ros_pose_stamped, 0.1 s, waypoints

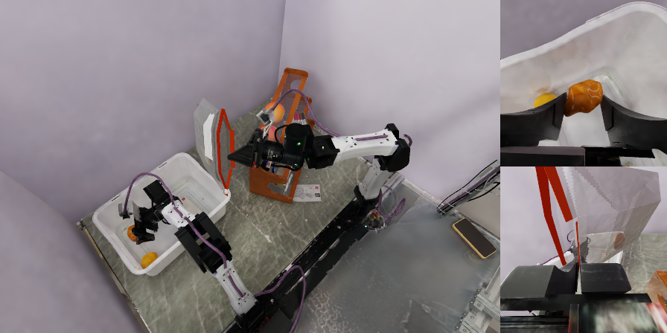R 323 90 418, 86 51 -3, 43 -75 -51, 2. L 491 432 87, 33 84 -44, 92 -39 -5, 67. Camera -76 389 1049, 43 -39 -81, -68 -74 0
right_pose: {position: {x: 0.3229, y: 0.0900, z: 0.4178}, orientation: {x: -0.717, y: -0.001, z: -0.600, w: 0.353}}
right_gripper: {position: 0.0016}
left_pose: {position: {x: 0.4909, y: 0.4316, z: 0.0868}, orientation: {x: -0.715, y: -0.458, z: -0.427, w: 0.311}}
left_gripper: {position: 0.0667}

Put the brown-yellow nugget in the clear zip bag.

right_pose: {position: {x: 0.3233, y: 0.0902, z: 0.4172}, orientation: {x: -0.718, y: -0.005, z: -0.599, w: 0.355}}
right_gripper: {position: 0.0000}
left_pose: {position: {x: 0.4938, y: 0.4280, z: 0.1124}, orientation: {x: -0.706, y: -0.463, z: -0.445, w: 0.299}}
left_gripper: {position: 0.0379}
